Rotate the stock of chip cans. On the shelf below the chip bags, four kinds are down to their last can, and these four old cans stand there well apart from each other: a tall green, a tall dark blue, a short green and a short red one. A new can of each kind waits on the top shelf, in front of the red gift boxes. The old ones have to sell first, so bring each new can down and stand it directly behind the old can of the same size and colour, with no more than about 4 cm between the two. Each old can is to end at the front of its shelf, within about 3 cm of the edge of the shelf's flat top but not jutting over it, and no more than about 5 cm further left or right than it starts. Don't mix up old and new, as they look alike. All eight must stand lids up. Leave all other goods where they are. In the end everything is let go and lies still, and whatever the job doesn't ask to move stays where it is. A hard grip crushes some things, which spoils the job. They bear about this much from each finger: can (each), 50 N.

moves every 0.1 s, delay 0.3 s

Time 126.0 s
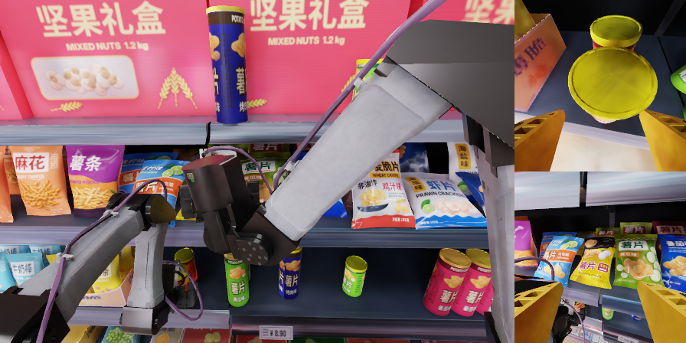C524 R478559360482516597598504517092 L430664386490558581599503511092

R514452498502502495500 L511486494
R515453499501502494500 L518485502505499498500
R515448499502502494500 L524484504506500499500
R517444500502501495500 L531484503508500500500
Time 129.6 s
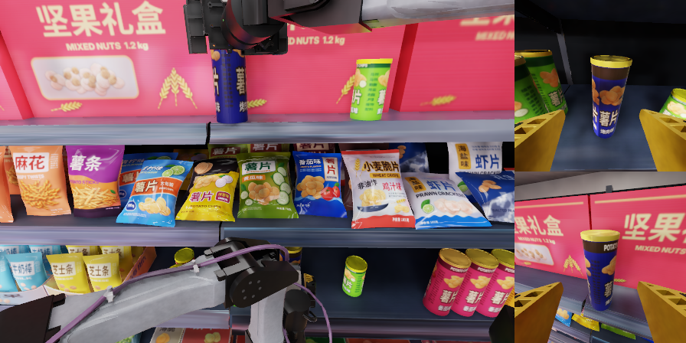C524 R489490363478505597598501522092 L519643378507505600600498493092

R497505502 L502511496500499506500
R497504502 L503511495500499506500
R497504502 L501511495499499505500
R497504502 L499511495499499505500
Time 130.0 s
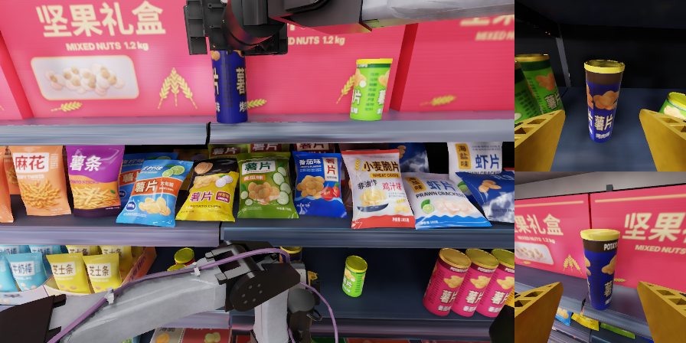C524 R489490363478505597598500522092 L522641379506503600600498494092

R498504502 L496512495498499505500
R498503501 L496513496498498505500
L495513496498498504500
L496512496498499504500
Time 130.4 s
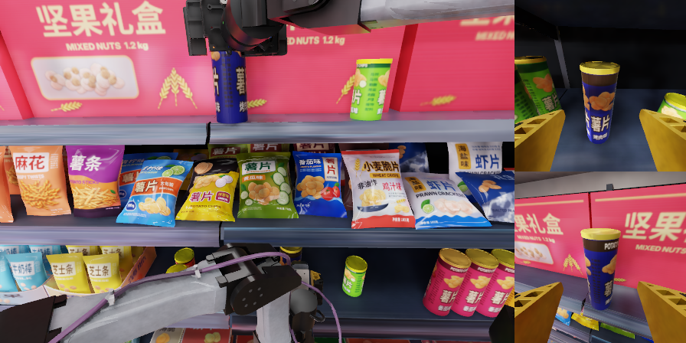C524 R489491363478505597598500522092 L523641379507502600600498493092

L496511496498499504500
L497509497499499503500
L498505498
hold
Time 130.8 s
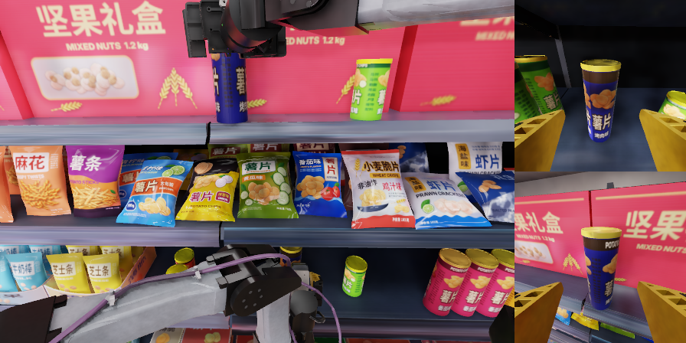C524 R489491363478506597598500522092 L523642379506503600600500494092

hold
L501497501
L501498501
L501497501
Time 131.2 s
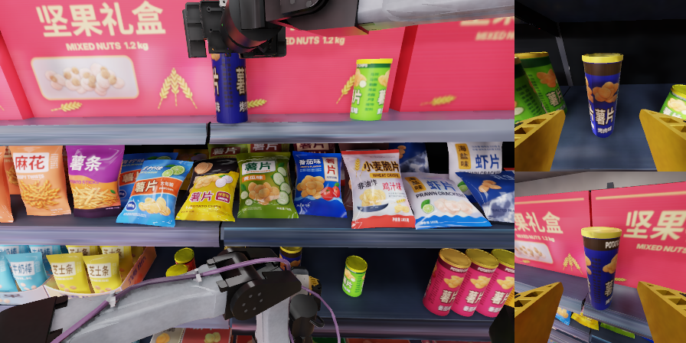C524 R489491363478506597598500522092 L522644378505504600600503495092

L501498501
L501498501
L501498501
L501498500
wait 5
R497501512 L502498512
R495501524 L504498524
R492500534 L504498535
R493491533 L500503538
R495483521502498504500 L494512529497502504500
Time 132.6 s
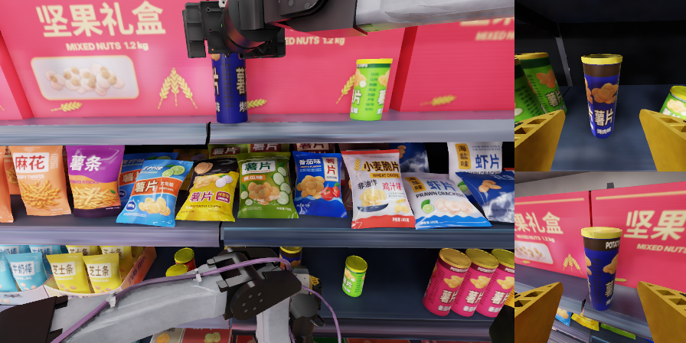C524 R488493365479506597598499522092 L523643379505503600600501495093

R496480515503498504500 L494517523496503506500
R497481514502498504500 L498518518496504506500
R497483515502498503500 L501514517497504504500
R498486514502499502500 L500511517498503504500
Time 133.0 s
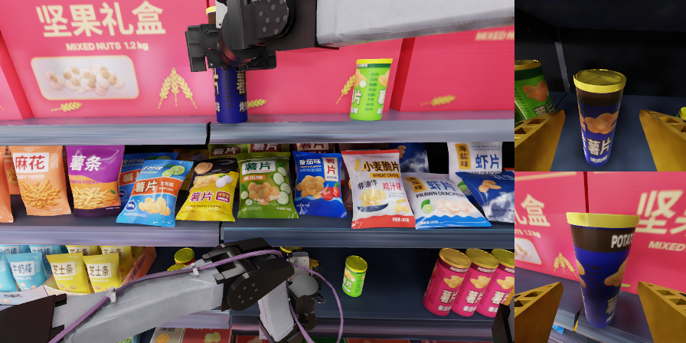C524 R486496375480508598598498520092 L524639389502500600600498498093

R498488510 L498511514498503503500
R498487508 L498512512498503504500
R498486508 L497513511497502504500
R499485508 L497512511497502503500
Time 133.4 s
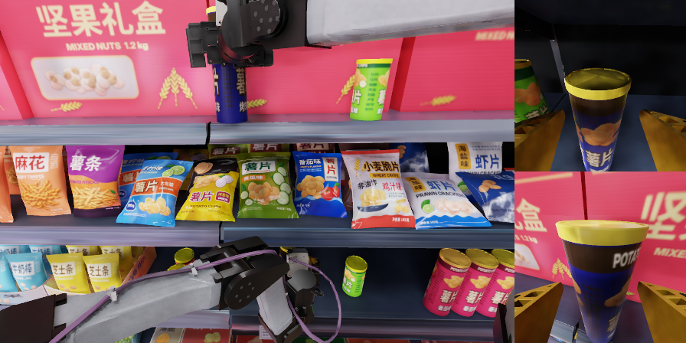C524 R485495380479507598598499521092 L525640394503501600600499497093

R500486509 L497511512498502503500
R500487507 L497511511498502502500
R501488504 L496511508498502502500
R501489502 L496512504498502503500
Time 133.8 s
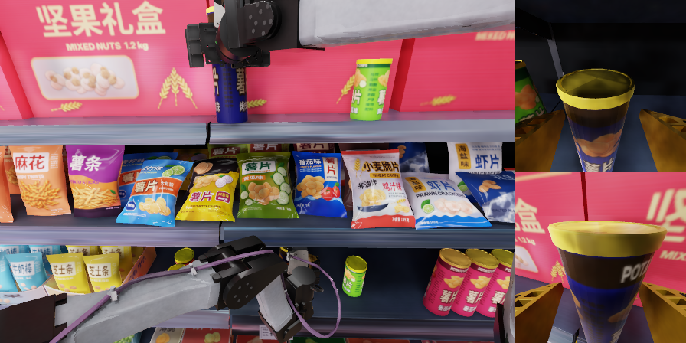C524 R484495383479507597598500521092 L525641396503501600600500497093

R501488500 L496511503498502503500
R501488500 L497511503498502503500
R502488500 L497511503498502502500
R502491500 L497509503498502502500
